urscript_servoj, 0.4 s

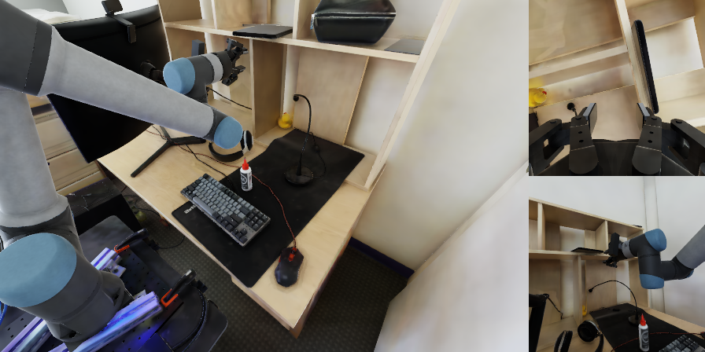R joints -192 -73 110 -213 -70 -76, 705 70 439, 99 13 -6, 9 -25 96, 45. Camera 98 -462 620, 61 44 -66, 59 -81 0
servoj([-3.3548, -1.2741, 1.9265, -3.7257, -1.2274, -1.3345])
rq_move(120)

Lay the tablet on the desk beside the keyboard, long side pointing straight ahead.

servoj([-3.4646, -1.2755, 1.8057, -3.6723, -0.9201, -1.5672])
rq_move(119)
